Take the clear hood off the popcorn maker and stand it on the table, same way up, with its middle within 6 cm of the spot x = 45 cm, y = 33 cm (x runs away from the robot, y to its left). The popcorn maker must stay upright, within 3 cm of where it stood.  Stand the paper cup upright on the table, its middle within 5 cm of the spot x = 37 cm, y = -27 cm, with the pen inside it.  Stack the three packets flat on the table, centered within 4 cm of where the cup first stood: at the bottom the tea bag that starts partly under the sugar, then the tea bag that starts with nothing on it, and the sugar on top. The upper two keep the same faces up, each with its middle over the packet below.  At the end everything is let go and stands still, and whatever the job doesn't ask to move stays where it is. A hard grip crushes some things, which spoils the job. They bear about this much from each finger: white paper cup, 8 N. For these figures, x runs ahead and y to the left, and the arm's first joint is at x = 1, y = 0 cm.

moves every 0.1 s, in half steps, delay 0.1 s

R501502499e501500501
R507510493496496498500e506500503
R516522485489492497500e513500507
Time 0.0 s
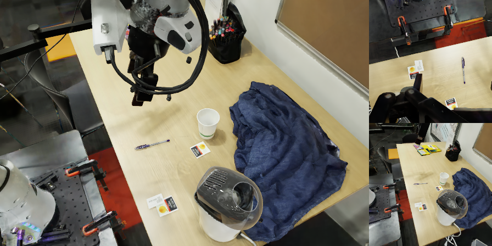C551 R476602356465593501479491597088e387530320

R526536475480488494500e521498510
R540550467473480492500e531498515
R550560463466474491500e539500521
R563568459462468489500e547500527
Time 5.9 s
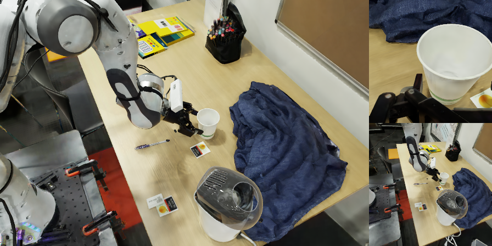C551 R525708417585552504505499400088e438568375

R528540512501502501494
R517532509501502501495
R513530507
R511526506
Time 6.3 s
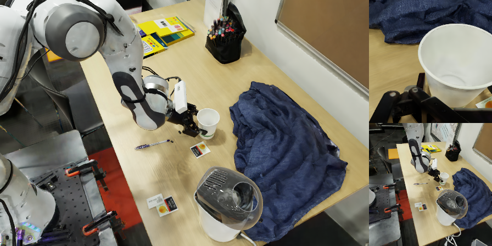C551 R528710418585552504505499400082e440572376

R510526505
R508524503
R506520503
R503512503
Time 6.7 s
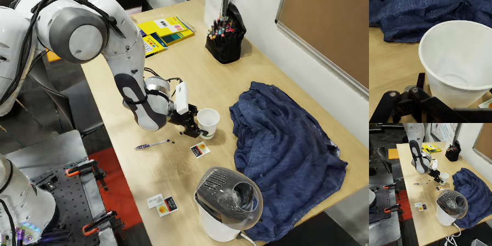C551 R529713419585553504505499400082e441574377

R500504503
R499482501
R497462500
R497444497
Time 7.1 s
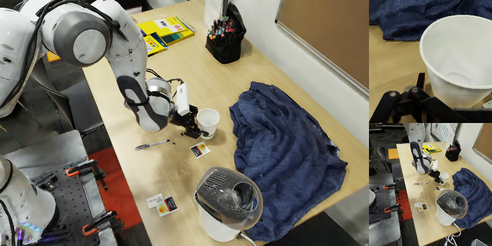C551 R530714419585553504505500400082e442575377

R496428496
R493412490
R488402484
R484400480
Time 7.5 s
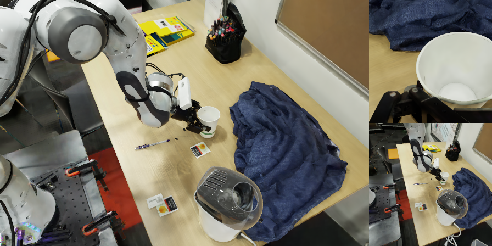C551 R531707422585552505506501400082e441571375

R479402475
R478426474
R478450471
R480472473
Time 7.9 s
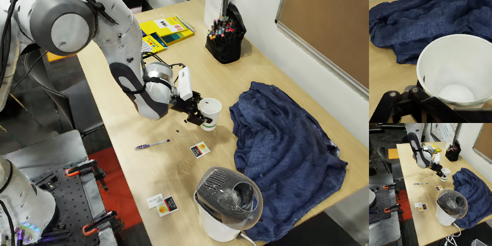C551 R532696422585552505506501400082e438564372

R480484473
R482486475
R484484477
R488482481
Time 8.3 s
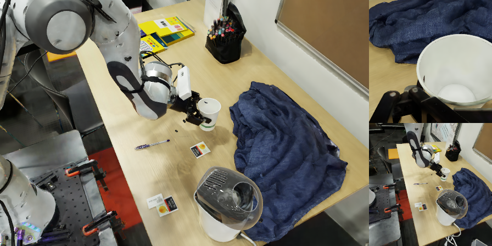C551 R530696421585553505505500400082e437562371

R492482488
R494486494
R496494501
R498500504
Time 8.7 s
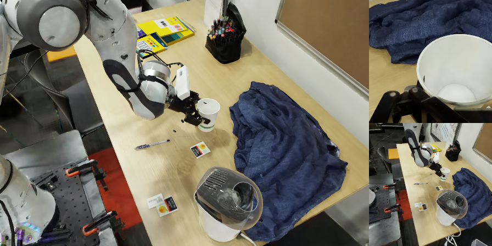C551 R529693418585553503504500400082e436560370

R501504504
R503504503
R504504502
R504504502
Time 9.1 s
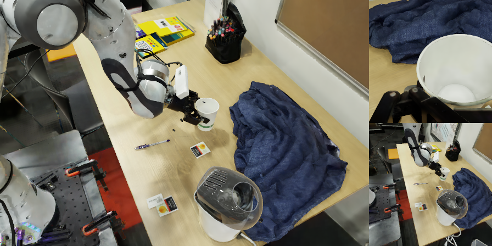C551 R529693419585553504504500400082e435560370

R504504502
R504506502
R504506502
R504506502
R491504481500504500500
R476504460500506500500
R459502437500510500500
R447496421501514499500
R440486414503516497500
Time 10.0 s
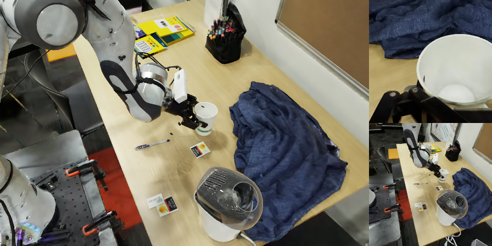C551 R526696414584554501502498400082e435559369

R436478412503516497500
R433474412506516497500
R433472412506516497500
R433472412504516496500
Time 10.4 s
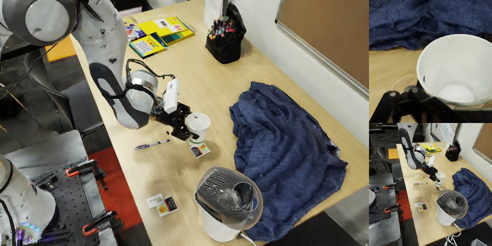C551 R518697401584554494495497400082e433556367

R434472411504516496500
R434472413504516496500
R434472413504516496500
R436472415504516496500
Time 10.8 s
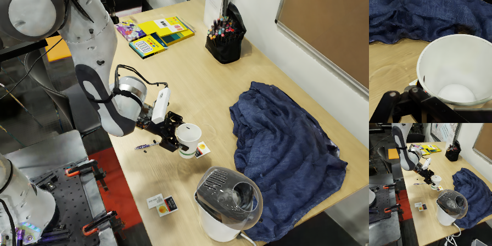C551 R510697389583554487487497401082e430552365

R436472415504516496500
R439472415506514494500
R439472415506514494500
R443472414506516494500
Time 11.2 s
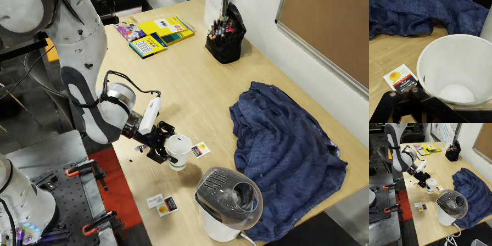C551 R501697376582554481479497402082e427548362

R447474412506516494500
R456474413506516494500
R461476410504516496500
R470480407504516496500
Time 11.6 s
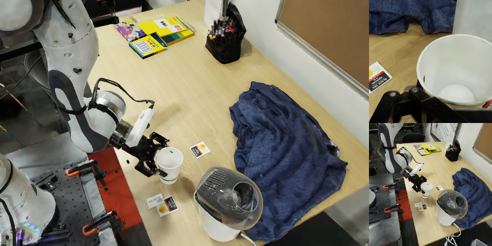C551 R493696360580554473470497405082e426546359

R476480405506516494500
R486484403506516494500
R493486405507516496500
R504488405507514496500
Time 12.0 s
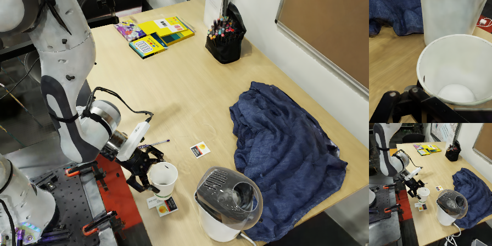C551 R490697347577553466462496408082e426545357

R511490407507514496500
R518492409507514496500
R524496412507514496500
R529500414506512497500
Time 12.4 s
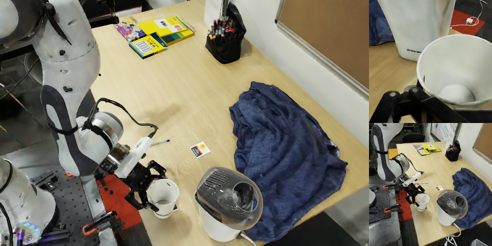C551 R492696330574552458453497412082e429545352

R533506416507512499500
R538514418507512499500
R543520421508512500500
R543524432507508502500
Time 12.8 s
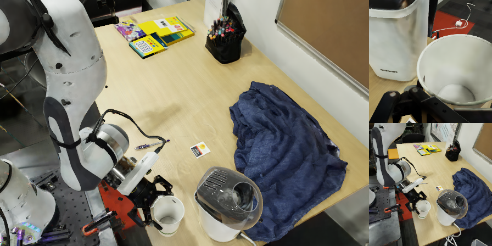C551 R496695318572551453447497415082e432545349

R541524439507506502500
R538526447507502502500
R537528451508500503500
R529536464508498503500
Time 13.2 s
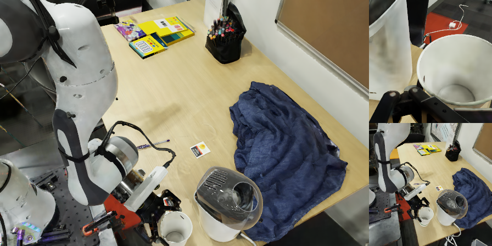C551 R501697307571551451444497417082e437548346

R522542474508498503500
R514550489508498503500
R510554499507498502500
R508556506507498502500
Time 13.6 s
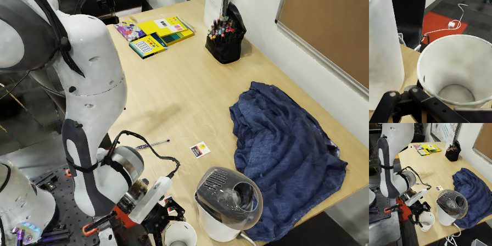C551 R504701302570551450444497417082e442552346

R507554510508498500500
R508546512508498500500
R507538510507498499500
R505532509507498499500
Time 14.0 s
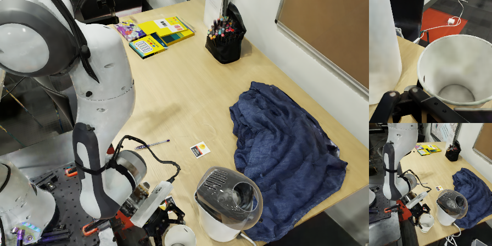C551 R503706302570552451444497417082e446556349

R503528509506498497500
R501528507506498497500
R501528507506498497500
R501522507506498497507
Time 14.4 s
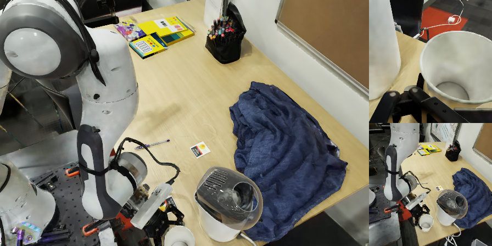C551 R503709302569553451444497417082e448559350

R504518507506498497507
R507512507506498497505
R507510507506498497500
R507508507506498497500
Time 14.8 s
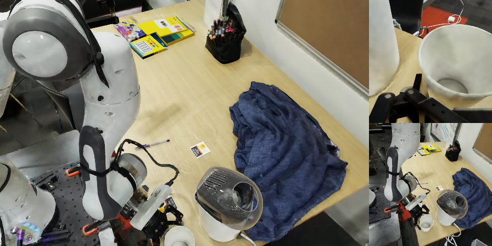C551 R502711302569553451444496417088e449560351

R507508507506498497500
R506508506506498497500
R504506504
R503504503
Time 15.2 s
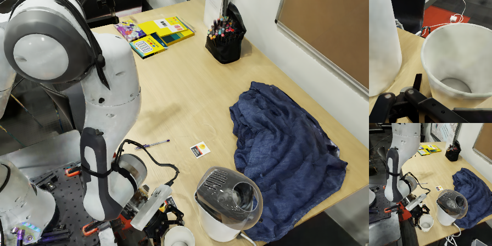C551 R503712303570553452444499417088e449560350

hold
hold
hold
hold
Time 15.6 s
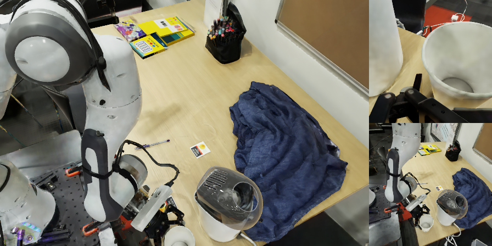C551 R503712303571553453445500417088e450560350

hold
R481486509
R464474517
R445458530
R432442539
R435422542503504503500
R442408541504506504500
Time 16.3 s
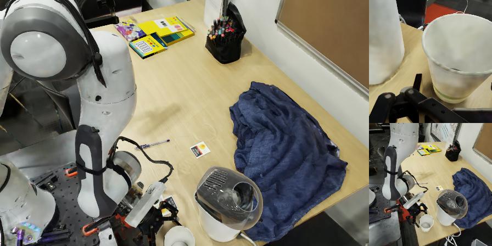C551 R498711307570554454445500416088e447558350

R462390530511512514500
R475380521518516525500
R493368513525520532500
R500360508530522535500
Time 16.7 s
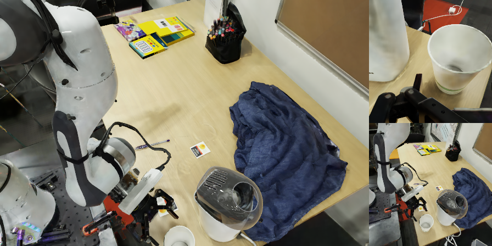C551 R495700311565560453441500419088e435546344

R501364510533520535460
R502374514535516531460
R505388520532512528460
R505400523530510526460
